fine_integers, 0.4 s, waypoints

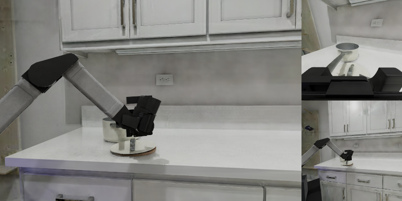R 544 19 93, 43 90 -7, 90 -43 3, 47. Camera 77 -652 270, 63 78 -6, 78 -63 -1
54384,1904,9274,-15898,-10338,-15048,4711

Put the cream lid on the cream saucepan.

53982,2484,7519,-15913,-10068,-14500,4634
